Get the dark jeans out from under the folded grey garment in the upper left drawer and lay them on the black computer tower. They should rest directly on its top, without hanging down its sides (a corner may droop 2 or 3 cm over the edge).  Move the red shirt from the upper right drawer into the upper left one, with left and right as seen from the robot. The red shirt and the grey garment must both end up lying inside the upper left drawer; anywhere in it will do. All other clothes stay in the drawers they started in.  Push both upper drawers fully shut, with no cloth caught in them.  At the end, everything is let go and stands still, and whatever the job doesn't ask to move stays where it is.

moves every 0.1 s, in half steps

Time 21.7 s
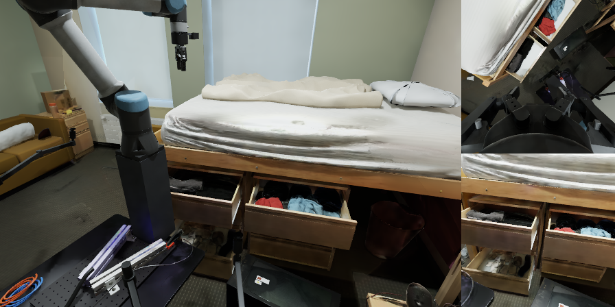C525 R445533550498600498538499408085

R497536510500506500500
R494572522502510501500
R491626536503518499500
R488650543503522499500
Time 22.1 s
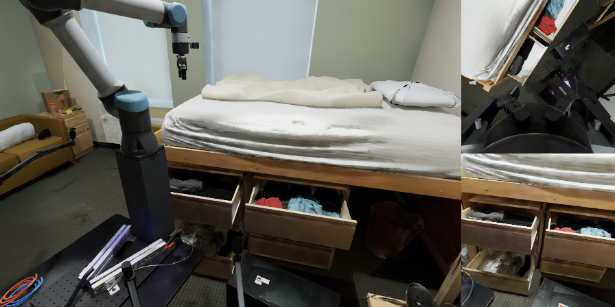C525 R444547554498600500532500405085

R486672547503526499500
R483672548502524501500
R483674548502524501500
R483674548502524501500
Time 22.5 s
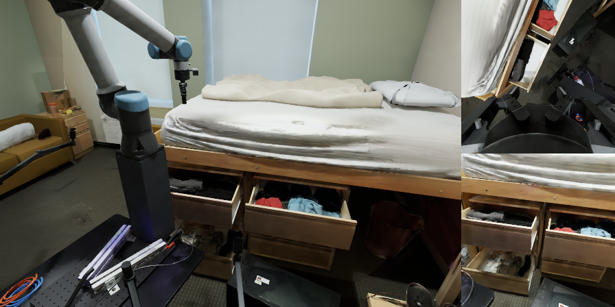C525 R442577563499600502517502401085

R484674546502526501500
R482674545502526501500
R481676544502526501500
R481676544502524501500
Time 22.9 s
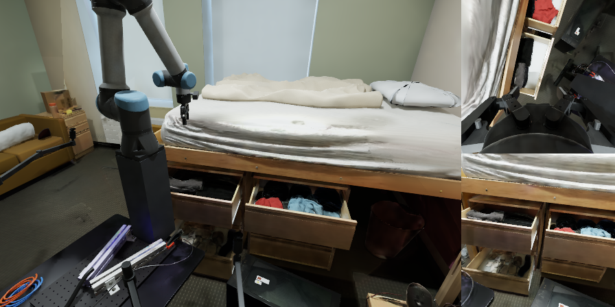C525 R440608572500600504500504400085

R481674542502524501500
R483672543504522502500
R486670542504522500500
R486670542504520500500
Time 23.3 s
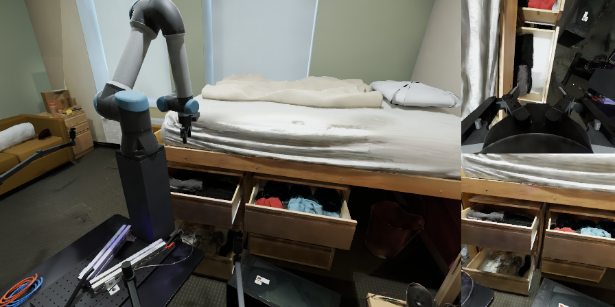C525 R438638581501600507487507401085

R486668542507518499500
R487668540507516499500
R490666539510512498500
R492668539512510499500
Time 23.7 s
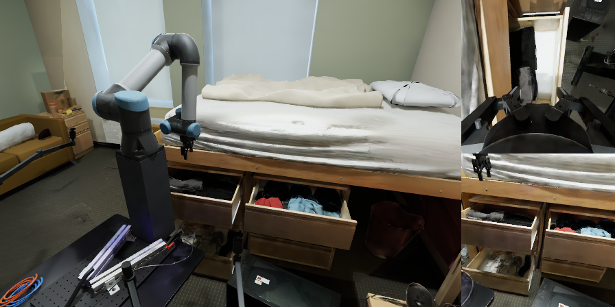C525 R437668589503599513477513403085

R493666537515506496500
R496664536517502497500
R496658536515500496500
R498652537514500498500
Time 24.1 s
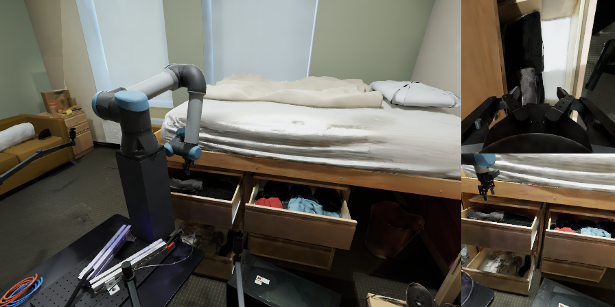C525 R437696597506597523476524406085

R501638538513500497500
R503628539510498498500
R506612538507498499500
R505604536
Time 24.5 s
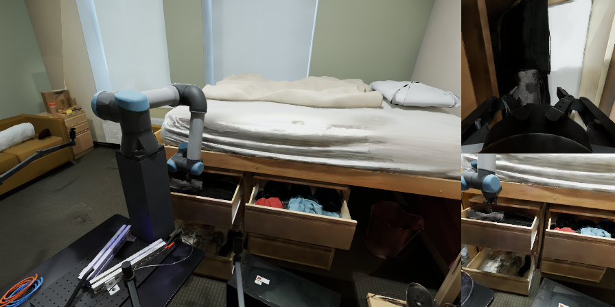C525 R439718605508595530477531408085

R501564521
R496530504
R493502492
R494502495
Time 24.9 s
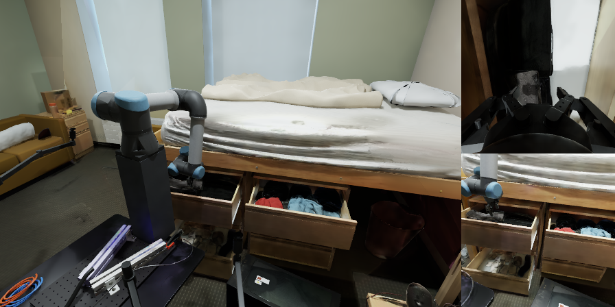C525 R439724607507595530477531408085

R496502496
R497502496
R497502496
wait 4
R499514506
R499528515
R499544524500502500500
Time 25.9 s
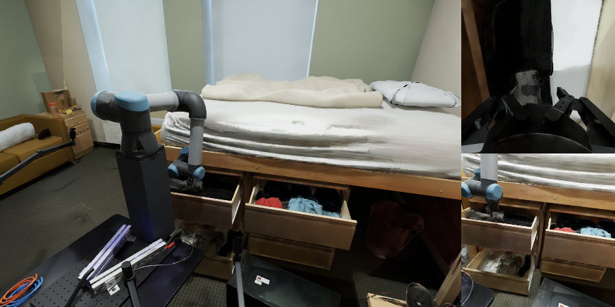C525 R439726608507595529477530407085

R499550529
R499550529500504500500
R500546527
R502540523
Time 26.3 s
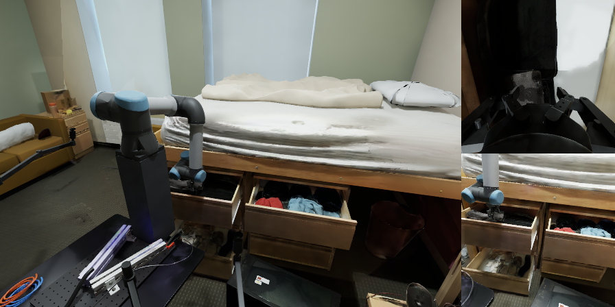C525 R439735613508595529475530408085

R504536520
R504528515
R503522513
R501512507
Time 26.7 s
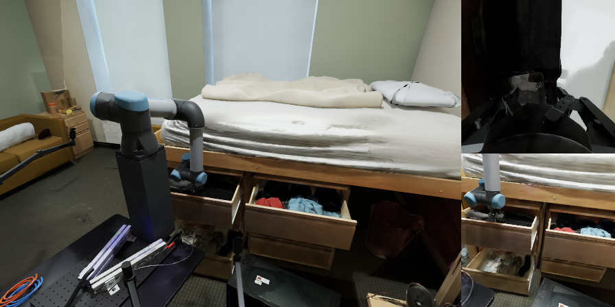C525 R439740616508595529475530408085

R500504504
R499500502501500498460
R499500502501500498460
R499500502503500499460
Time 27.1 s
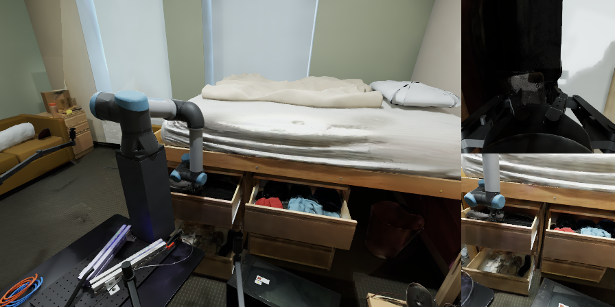C525 R439741616508595529476531408060

R501500503502500501460
R501500503500500500460
R502500501500500500460
R502498501500500500474
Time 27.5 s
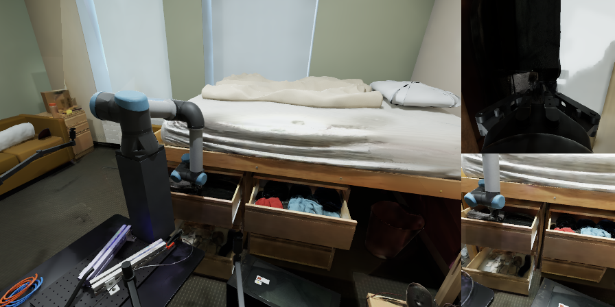C525 R439741616508595530476531408016

R501498503502500501483
R502500501500500500484
R502498501500500500484
hold
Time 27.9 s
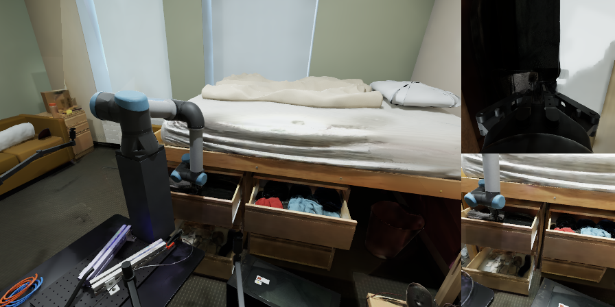C525 R439741616508595530476531408016

hold
hold
hold
R506480492
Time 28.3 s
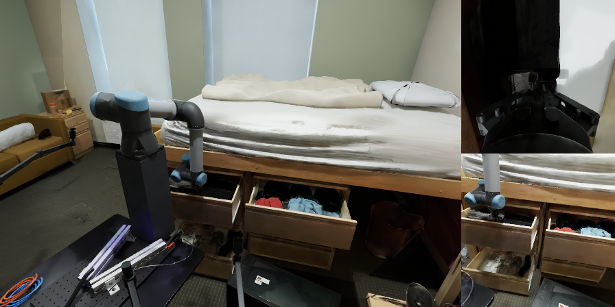C525 R439740616508595530476531408016

R511462483
R515444474
R516438472501500498485
R512456484501500498488
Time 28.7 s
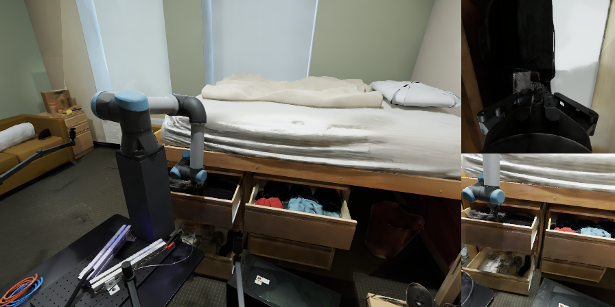C525 R441732611508595529476530408012

R507478495501500498488
R504496504502500501488
R503496504
R503498504
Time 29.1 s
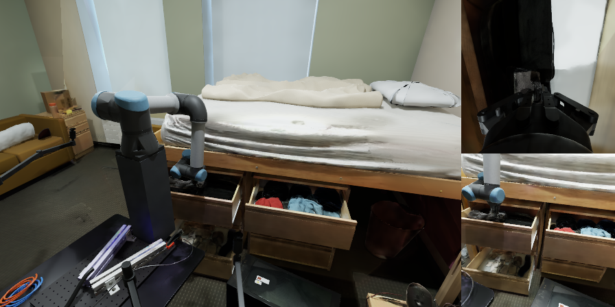C525 R442731610507595530475531408012

R501498503
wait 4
R535498493
R571498482
R613498471
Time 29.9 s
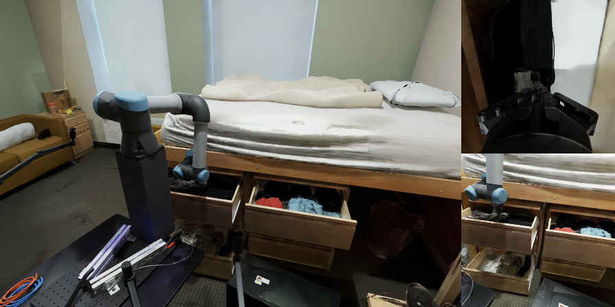C525 R450730609508595530476531408012

R623498467500498500490
R630502466
R629504470
R625510472
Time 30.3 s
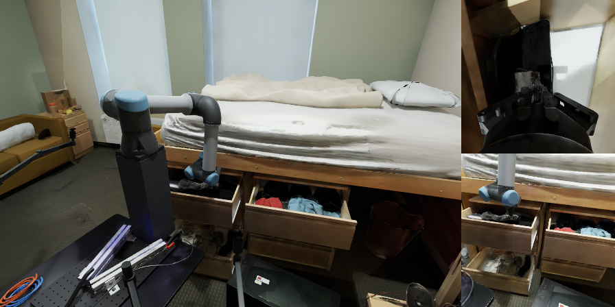C525 R472731603507595530476531408012

R621512475
R613520480
R600528482
R573540487
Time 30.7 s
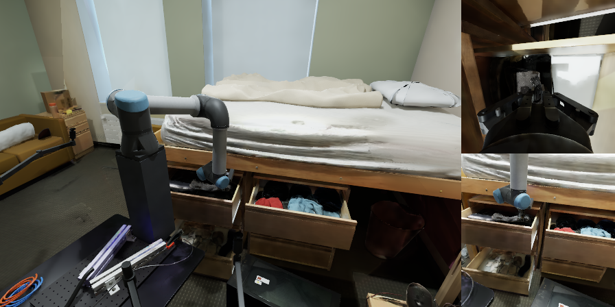C525 R492734600508595530477531408012

R553544493
R523534494
R505520494
R495508493
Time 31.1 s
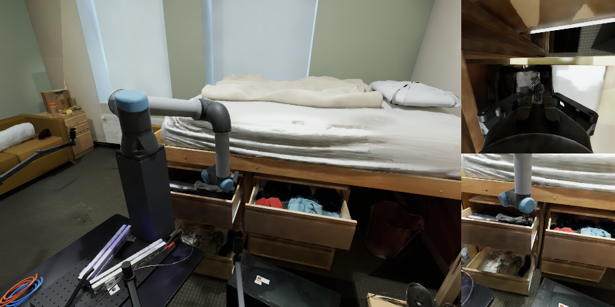C525 R498737600508595531477532408012

R494508495
R494508495
R494508495
R494506495
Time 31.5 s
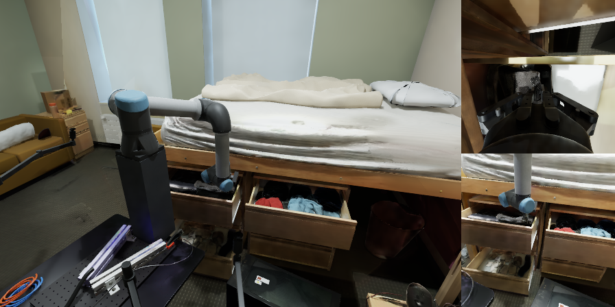C525 R497738600508595530477531408012

R496504496
R497502496
hold
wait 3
R500498500500500500527
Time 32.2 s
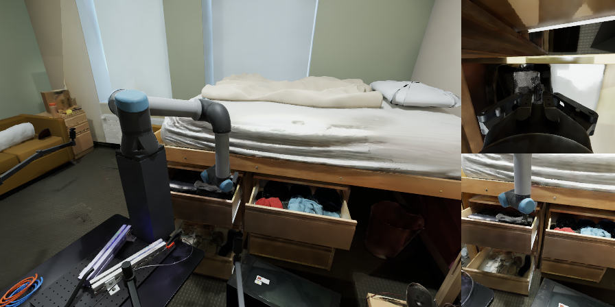C525 R497738599507595530476531408012

R500494500501500498527
R486472488501500498540
R474450480501500498535
R439434479504502497540
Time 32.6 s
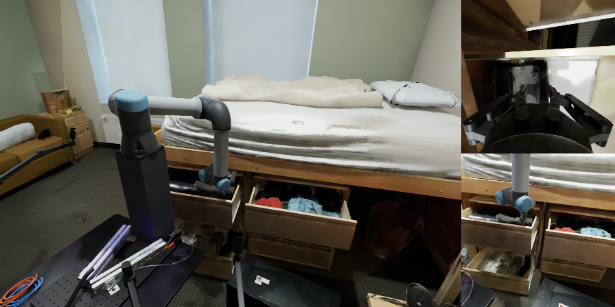C525 R493734596507595530476531408052

R419434484506504496531
R386456502506504496522
R371476517506504496510
R359492529506502496500
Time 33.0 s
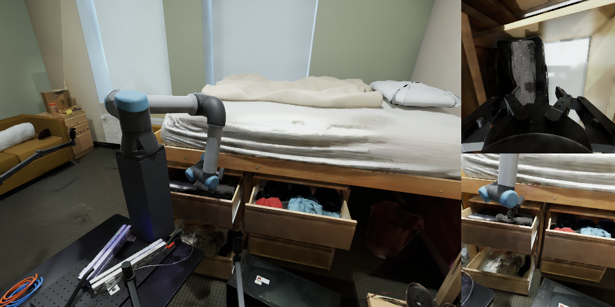C525 R472728596510594533474534410079

R353496526506502496500
R353500526505502498500
R352502525505504498500
R356506525505504498505
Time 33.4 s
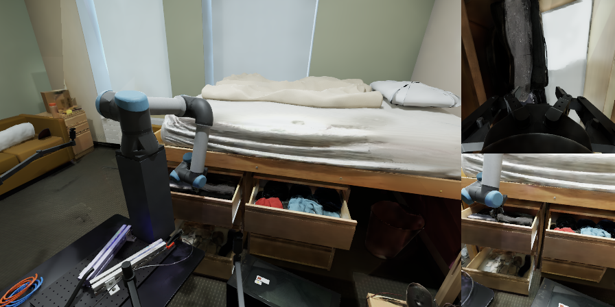C525 R446728600511593536473538411079

R361510525505504498505
R370518525505502498505
R376522526505502498500
R389526526
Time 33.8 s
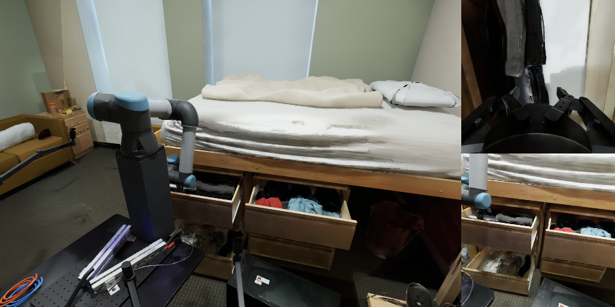C525 R422731604513591538472540413084

R398526526505502498500
R440518517
R472506511
R500498504
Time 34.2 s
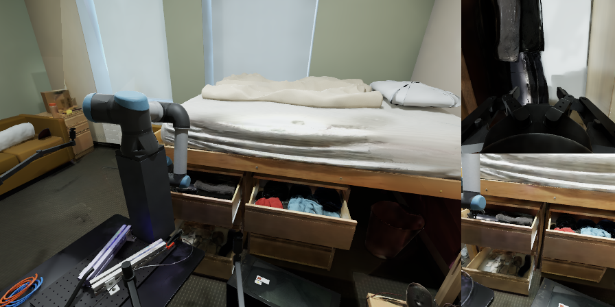C525 R412734606514591540472542414084

R498498504
R500498504
R499498506
R500498504
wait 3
R498516513500498500500
R498534521500494500500
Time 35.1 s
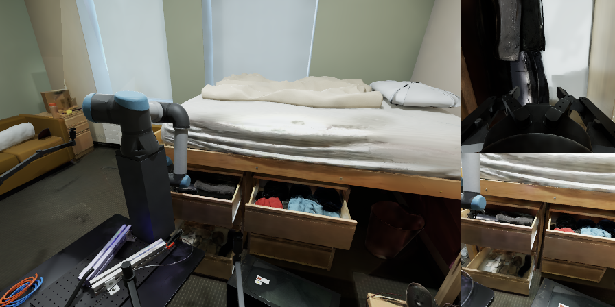C525 R412735607514591540472542414084

R496556531500492500500
R494564530499490502500
R496562527499492502500
R498556521499494502500
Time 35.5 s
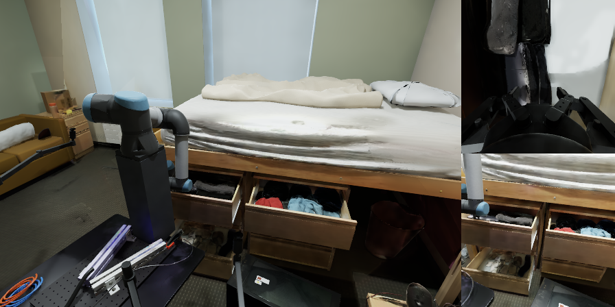C525 R412746614511591541476542412084

R502544514
R502536510
R501520503
R499510497
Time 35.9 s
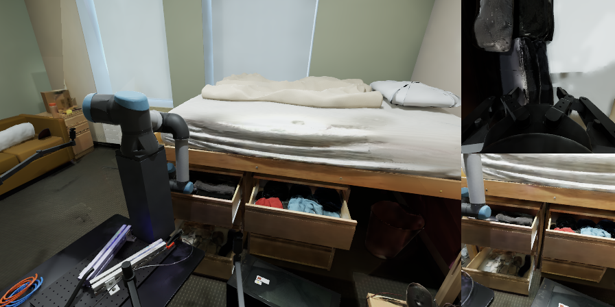C525 R412751616511591541477542412084

R498504495500500500460
R498504495500500500460
R498506495498500499460
R498508490497500501460
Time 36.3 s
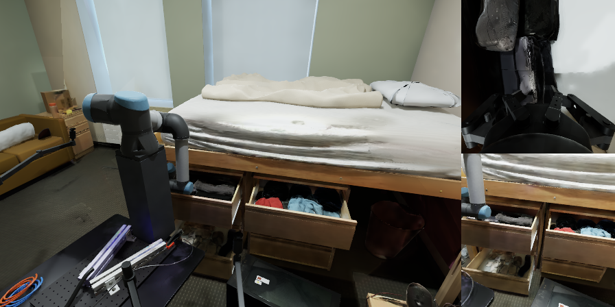C525 R412750616511590542477543413047

R498508490497500501460
R497506492499500502460
R497506492497500501467
R497506492497500501469
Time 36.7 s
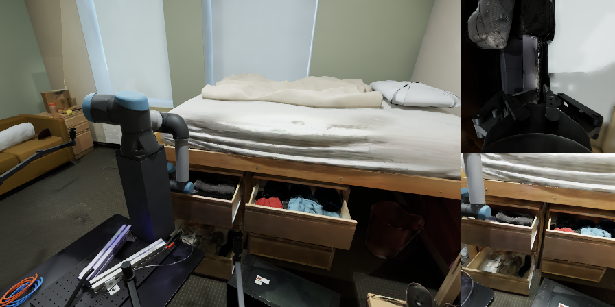C525 R412751616511591541477542412020

R499506493498500499475
R499502497500500500485
R501500498500500500492
hold
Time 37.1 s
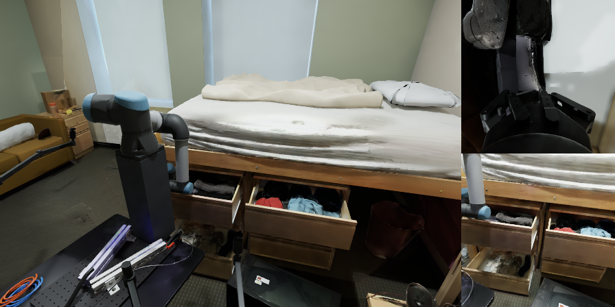C525 R412751615511591541477542412004

hold
hold
hold
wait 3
R497482487
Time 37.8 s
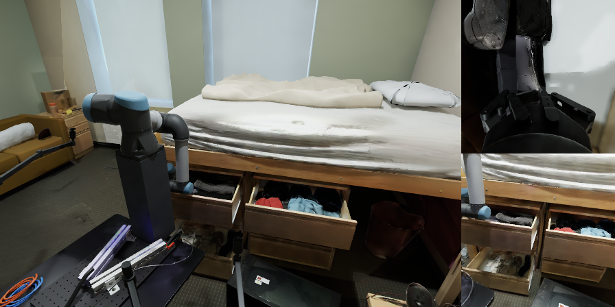C525 R412751615511591541477542412004

R493468474
R490450462
R489448459
R489436454497500501496
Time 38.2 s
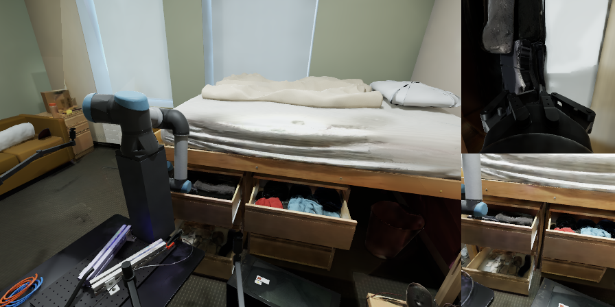C525 R410743608511591540477542412004

R489430454
R489416454492500503496
R488410456490498502496
R489402459487498503496
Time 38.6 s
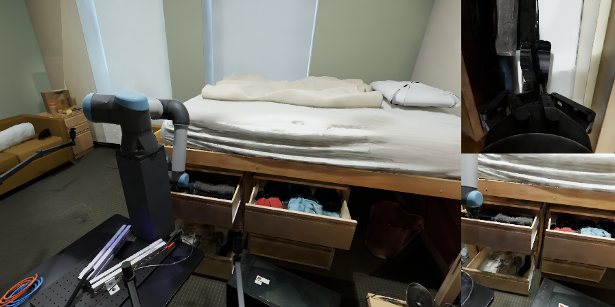C525 R408729599509593535477536410004

R489400463489498504496
R492400471489500504496
R494402477489500504496
R496438489493500501496
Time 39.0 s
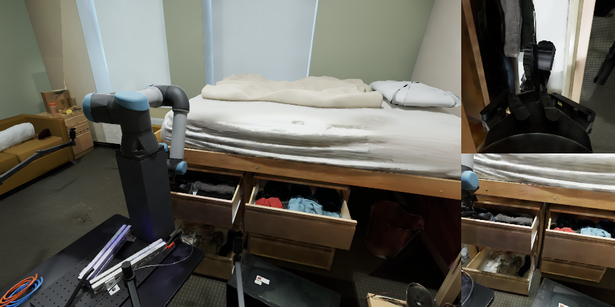C525 R407712594507596529476530407004

R497472496
hold
hold
hold
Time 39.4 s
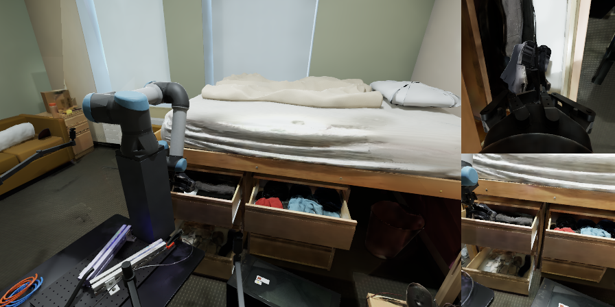C525 R407710594507596528476529407004

hold
hold
hold
hold
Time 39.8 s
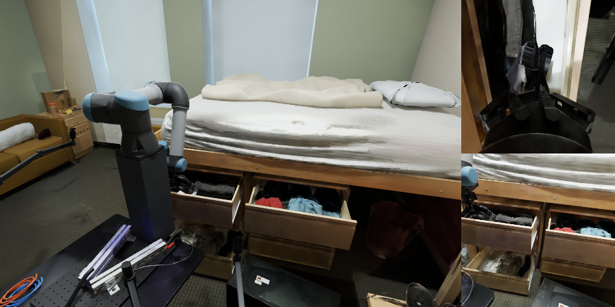C525 R407710594507596528476529407004

hold
hold
hold
hold
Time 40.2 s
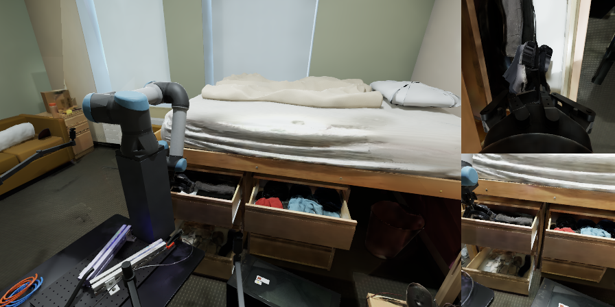C525 R407710594507596528476529407004

hold
hold
hold
hold
